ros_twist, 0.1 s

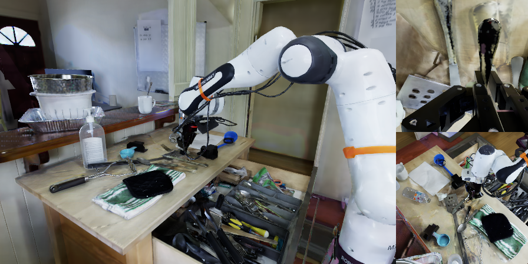R 694 -40 73, 23 7 -97, -22 97 2, 14. Camera 15 626 464, 64 -71 -30, -74 -67 2

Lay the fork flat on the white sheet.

twist: {linear: {x: 0.000, y: 0.000, z: 0.000}, angular: {x: 0.00, y: 0.00, z: 0.00}}
gripper: {position: 0.000}
